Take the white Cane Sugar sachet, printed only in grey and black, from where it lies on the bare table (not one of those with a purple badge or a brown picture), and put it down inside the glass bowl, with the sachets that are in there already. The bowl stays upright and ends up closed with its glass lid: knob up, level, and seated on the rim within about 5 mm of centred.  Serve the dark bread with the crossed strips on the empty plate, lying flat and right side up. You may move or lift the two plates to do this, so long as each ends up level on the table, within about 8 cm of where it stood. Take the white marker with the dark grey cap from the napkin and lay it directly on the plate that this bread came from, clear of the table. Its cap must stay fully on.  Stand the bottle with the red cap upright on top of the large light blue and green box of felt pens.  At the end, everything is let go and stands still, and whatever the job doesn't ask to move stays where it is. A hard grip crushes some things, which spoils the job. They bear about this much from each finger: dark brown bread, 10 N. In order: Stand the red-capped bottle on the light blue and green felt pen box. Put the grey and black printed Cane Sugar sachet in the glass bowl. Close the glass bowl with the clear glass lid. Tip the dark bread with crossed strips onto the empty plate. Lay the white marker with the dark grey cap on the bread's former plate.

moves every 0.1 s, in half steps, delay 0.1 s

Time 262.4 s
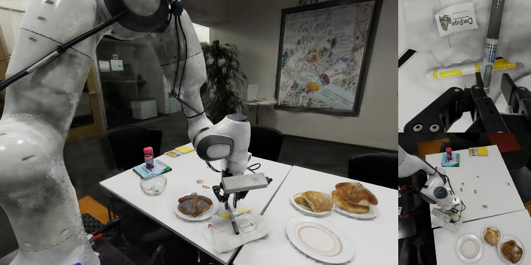C517 R524626406498599512401500485030e463472365

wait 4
R499512504
R498520506
R497528508
R499528508500498500500
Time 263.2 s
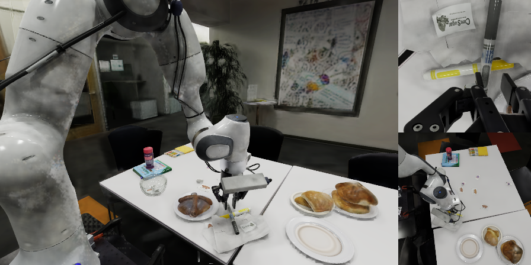C517 R524626406498599511401500485030e463472365

R503532510
R508532509
R509532510
R511534510
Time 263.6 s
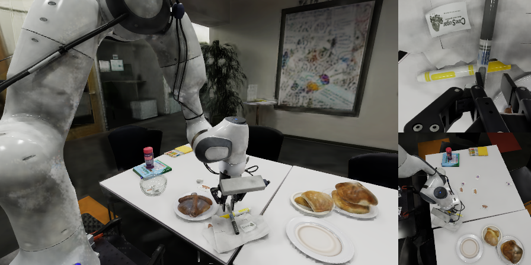C517 R522628406497599511401499484030e464473365

R513536511
R515532511
R515526511503500497470
R515522511503500499470
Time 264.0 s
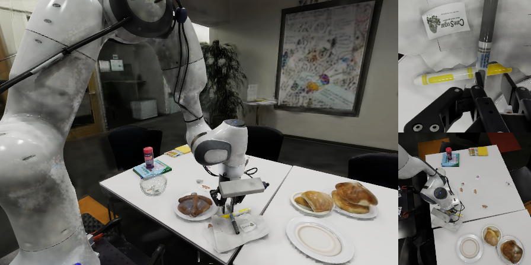C517 R522630406497599510401499484028e465474366

R513522511503500499473
R510524508502500501483
R510524508502500501494
R508524507
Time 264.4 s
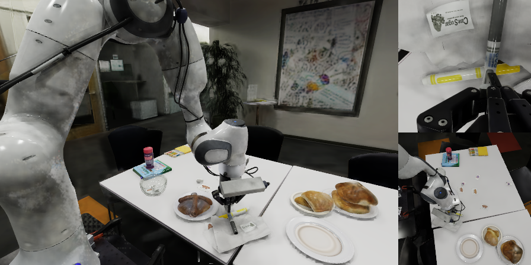C517 R523630407498599511401500484000e465474366

R506524506
R506524506
R506524506
R506524506
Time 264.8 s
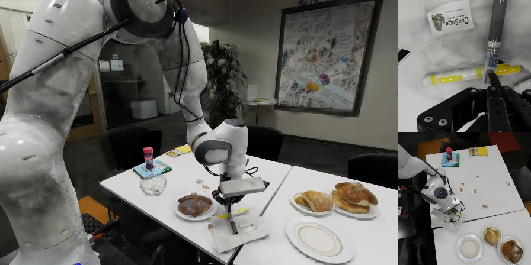C517 R523630407498599511401500484000e465474366

R506524506
R506524506
R507524504
R507524504
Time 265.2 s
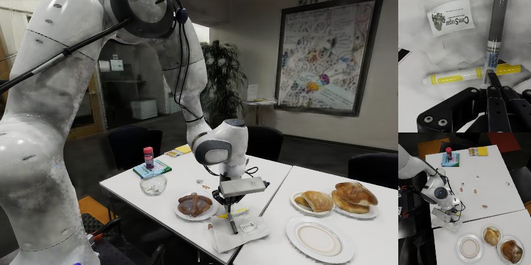C517 R523630407498599511401500484000e465474366

R507524504
R507524504
R507524504
R505524504
R505524504
R505524504
R505506504
R505490504
R505476504
R505460504
R503462503
R500468500
R499480497
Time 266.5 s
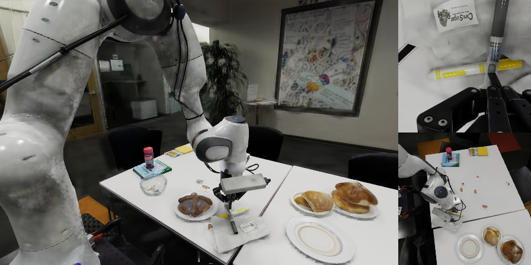C517 R524627408499599512401501484000e464473365

R496488494
R494494494
R494494494
R496494494
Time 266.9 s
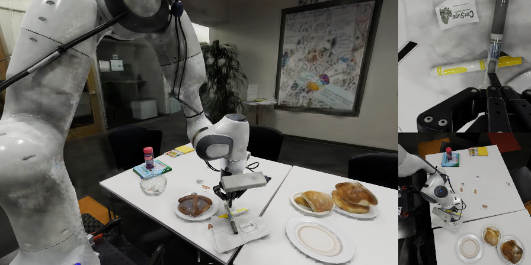C517 R524625408498599512401500484000e463472365

R498494495
R499494497
hold
hold
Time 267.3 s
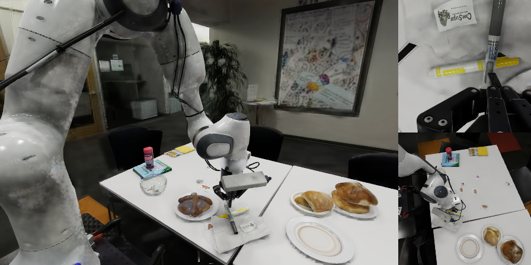C517 R524625407498599512401500484000e462471365

hold
hold
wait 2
R502502501500500500528
R502502501500500500528
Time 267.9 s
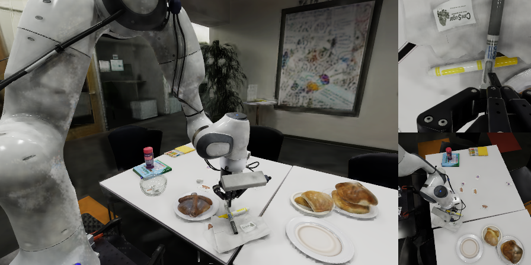C517 R523624407498599512401500484001e462471364

R502502501500500500525
R502502501500500500515
R502502501500500500506
hold
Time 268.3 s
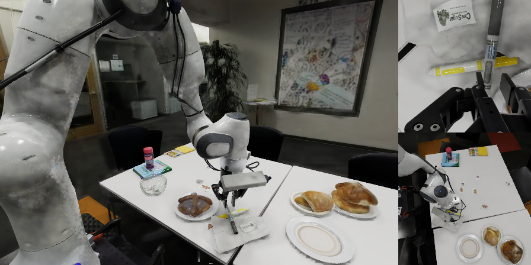C517 R524624407498599512401500484028e462471364

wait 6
R498514499498502499500
R497524497
R497526497
R499530497
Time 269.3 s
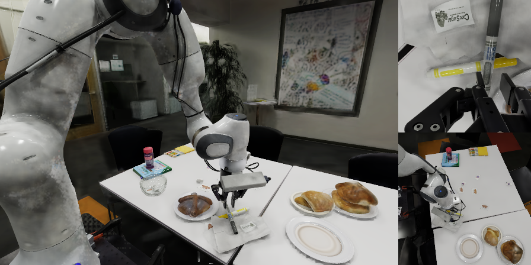C517 R523625407497599511401499484028e463471365

R503528499499502497500
R506524500
R509524503
R511524506
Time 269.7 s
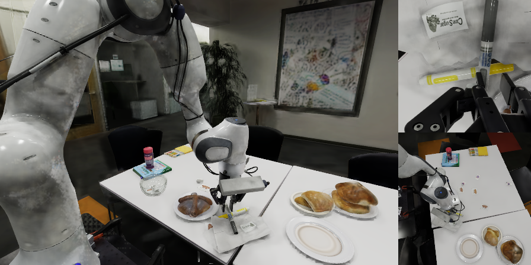C517 R521629406496599510401497485028e464473366

R512526508500502494500
R512526508
R512522508
R510516508
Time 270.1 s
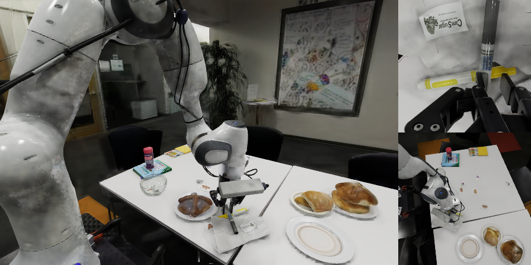C517 R521631406496599509401498485028e465474367

R513510506
R513508506
R513506506
R511506504
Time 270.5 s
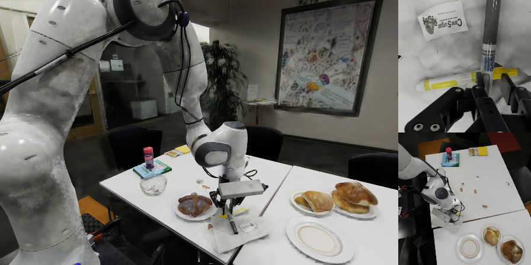C517 R522632406497600509401498485028e466475367

R509506503
R506506502
R503504503
hold
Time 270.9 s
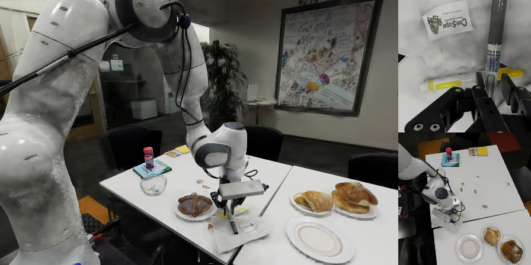C517 R523633407498600510401500485028e466476368

hold
hold
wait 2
R498498499500500500492
R498496499500500500492
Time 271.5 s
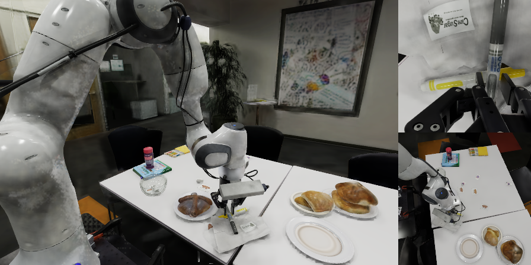C517 R523633407499600510401500485027e467476368

R498496499500500500474
R498496499500500500480
R498496499502500501483
R498496499502500501485
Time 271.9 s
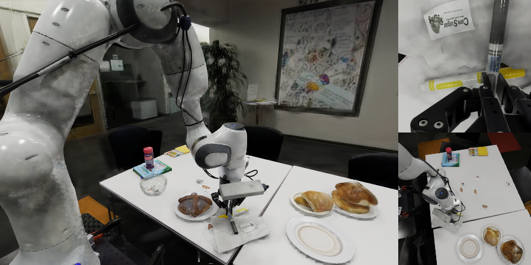C517 R523633407499600510401500485015e466476368

R498496499502500501485
R498496499500500500485
hold
hold
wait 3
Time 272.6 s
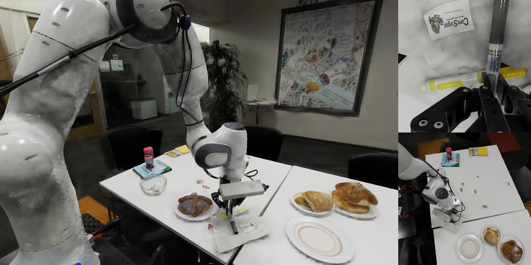C517 R523633407499600510401500486015e466476368

R496500499
R496500499
R496500499
R496500499
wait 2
R498484499
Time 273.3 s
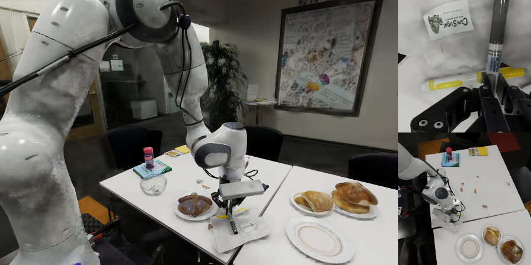C517 R523632407499600510401500486015e466475368

R500466500
R500454500
R497446497
R495458496
R494474494
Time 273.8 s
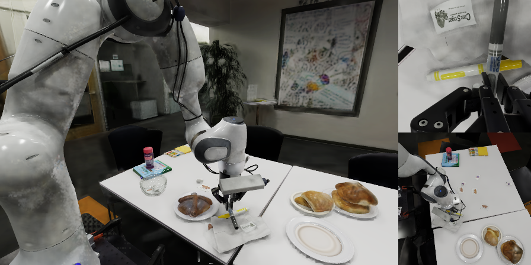C517 R523627408500599511401502485015e463473367

R494488494
R494498492
R496502492
R499502496
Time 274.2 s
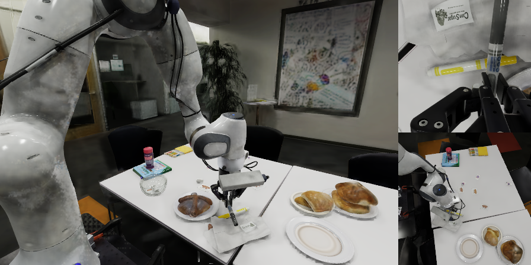C517 R523625407499599511401501485015e461471365

hold
hold
hold
R504500501
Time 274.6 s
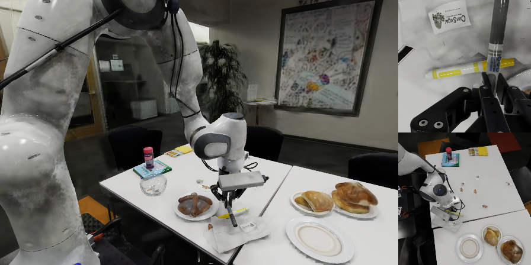C517 R522625407499600510401500486015e461471366

R504500501
R504500501
R503500503
hold
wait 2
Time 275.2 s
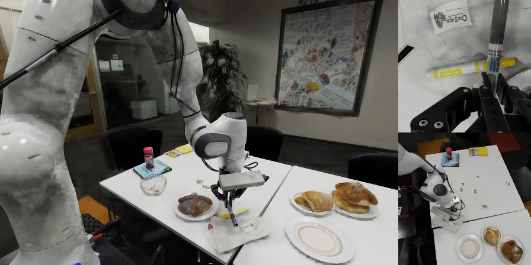C517 R523625407499600510401500486015e461471365

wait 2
R519496494
R541488486
R567482478
R584478471
R586480470
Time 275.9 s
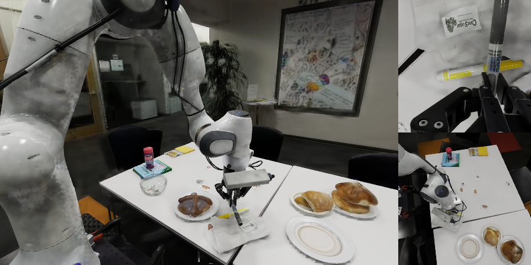C517 R528622405499600509401500487015e462471365

R589490469
R593500470499496502490
R594510471
R598518472497494501490
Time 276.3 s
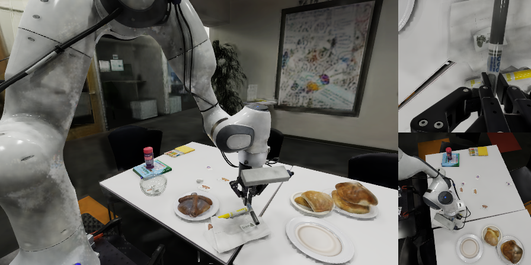C517 R540618400499600509401500488015e464472362

R600524473496494501490
R599526475496494501490
R599528475496494499490
R602530473496494499490
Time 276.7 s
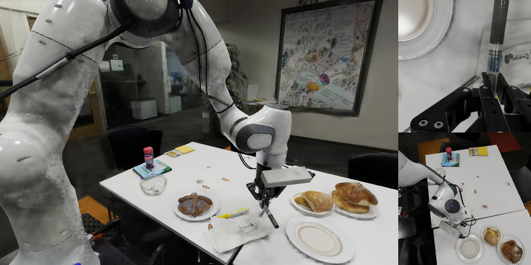C517 R554618395499600506401500488015e470477362

R600530473496496501490
R602530473496496501490
R604530474496496501490
R603530476498494499490
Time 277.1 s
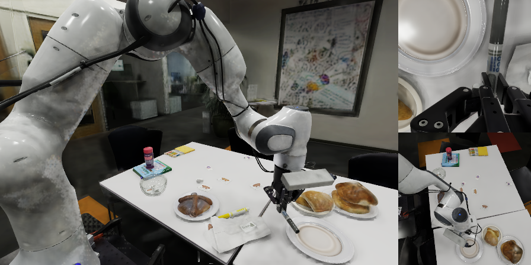C517 R567619390500600503401500488015e476483363

R603532476498494499490
R599534477498494499490
R591534480497494501490
R569532490
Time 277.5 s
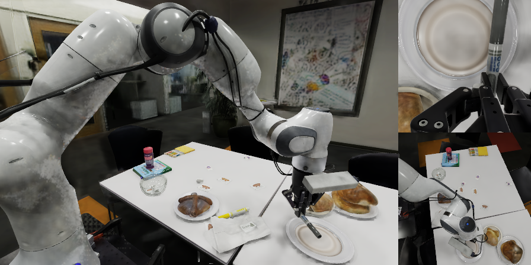C517 R580620386500600501401500488015e482491363

R553542495
R540548499
R532552498
R528550499500494500490
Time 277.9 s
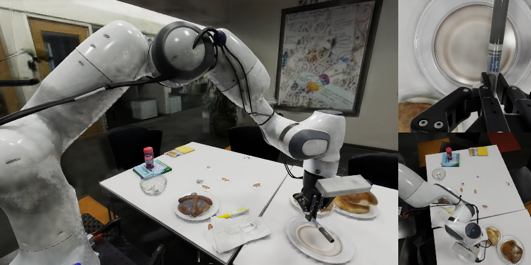C517 R587623384500600499401500488015e487498362

R521546501
R516542501
R511540504
R508538503
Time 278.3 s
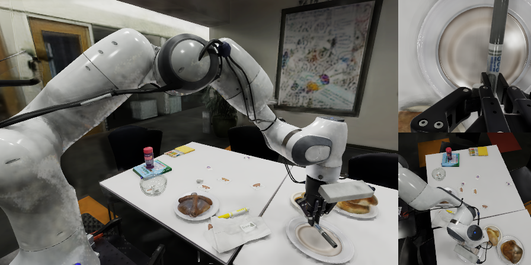C517 R589627383500600498401500487015e489502363

R508538503
R508534503
R508528503
R508524503
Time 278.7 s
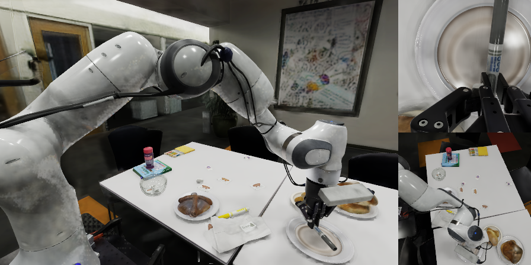C517 R589630383499600498401499487015e489504363

R508520503
R506518502
R506518502
R506518502
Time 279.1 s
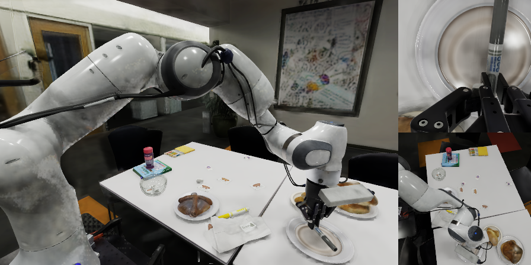C517 R590630383499600498401499486015e490505363

R505514504
R504508506
R504502508
R502498507
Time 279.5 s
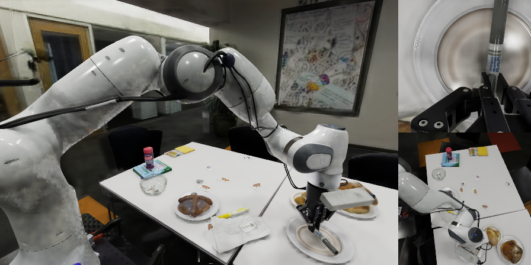C517 R590632383499600498401499485015e490507363

R501498504
hold
hold
hold
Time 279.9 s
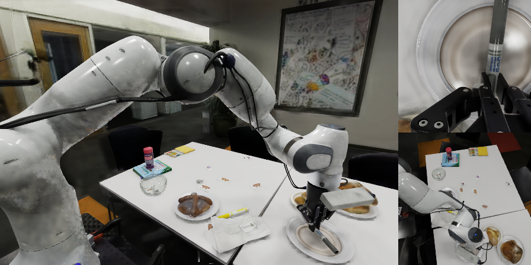C517 R591632384500600499401500485015e490507363

hold
hold
hold
hold
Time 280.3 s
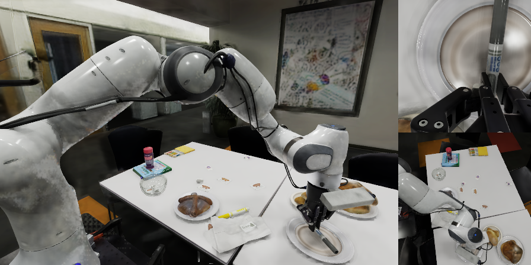C517 R591633384500600499401500485015e491507363

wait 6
R500496500
R500500500
R500504500
R500508500
R500512500
R500516500
R502518501
R501516503
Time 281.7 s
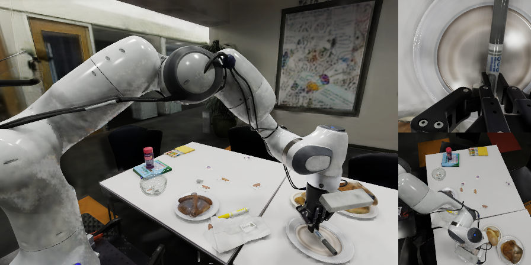C517 R590633383500600499401499485015e491507363

R503514503
R505512504
R506512502
R506512502
R506510502
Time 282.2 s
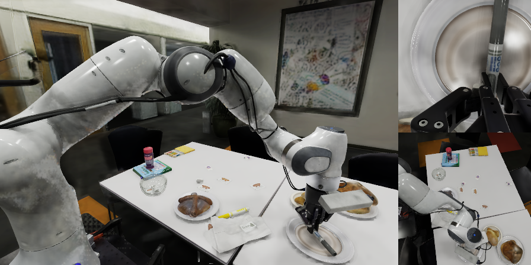C517 R590634383499600499401499485015e491507363

R506508502
R508504503
R506504502
R506504502
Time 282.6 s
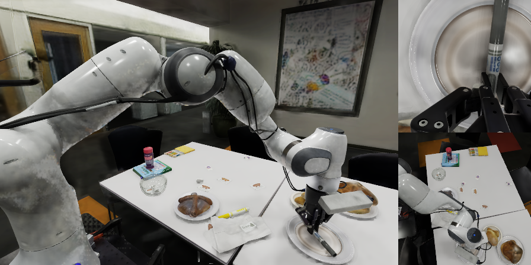C517 R590635383500600499401500485015e491508363

R502504501
hold
hold
R498504499
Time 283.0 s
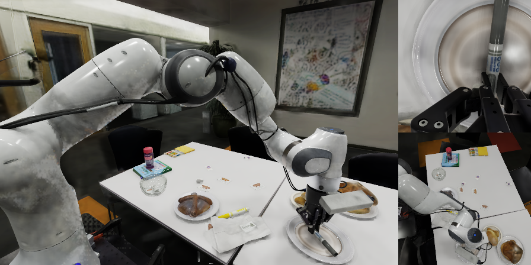C517 R591635384500600500401500485014e491508363

R496502499
R496502499
R496502499
R496502499
R496502499
R496502499
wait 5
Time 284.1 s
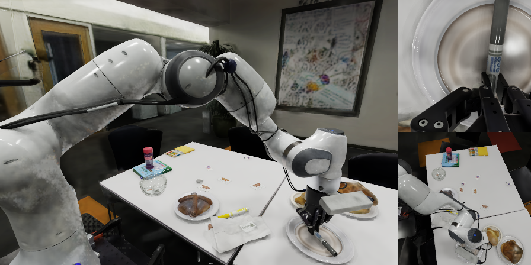C517 R591636384500600499401500485014e491509363

hold
hold
hold
hold
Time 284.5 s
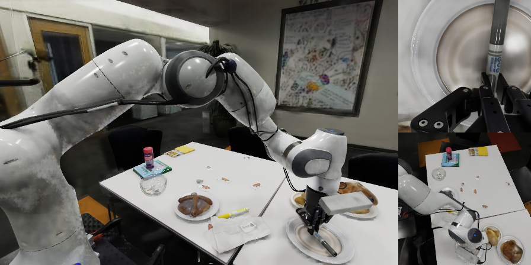C517 R590636384500600499401500485014e491509363

R500496500
R500496500500500500514
R500494500
R500494500500500500512
R502494501
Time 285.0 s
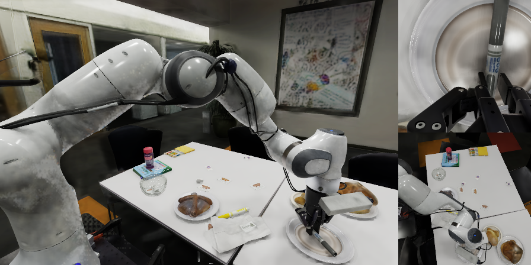C517 R590636384499600499401499485026e491509363

R504494501
R504494501
R504494501
R502494501
R502494501
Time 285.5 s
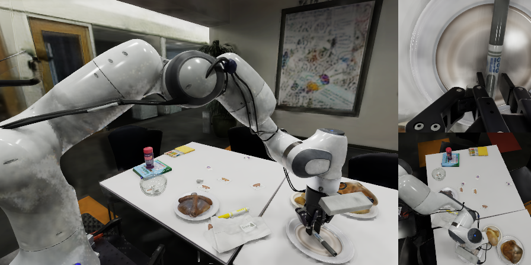C517 R590636384499600499401499485026e491509363

R500496500
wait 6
R498476499
R498454499
R487430502500500500511
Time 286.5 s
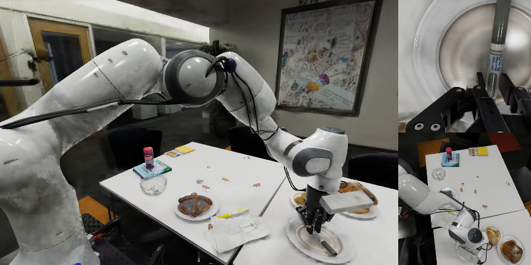C517 R591634384500600500401500485026e491508363

R475414506497498501511
R444432515496494501509
R418454525494490500500
R404476527491488501500
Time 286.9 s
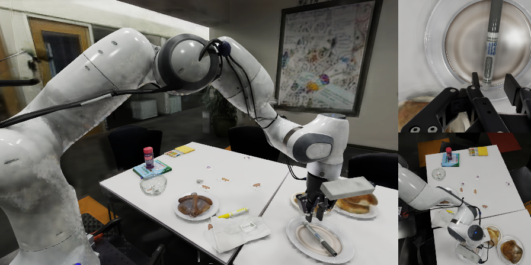C517 R589624386500600501401500484038e488501363

R400492527490488499500
R401498523491488495500
R404498522490488492500
R404496522490488492500
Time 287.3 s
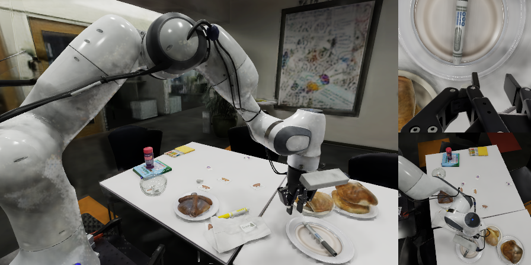C517 R576622393498600499403498478038e482492366

R403494524490488492500
R407492525492490493500
R407492525492490493500
R409492524492490493500
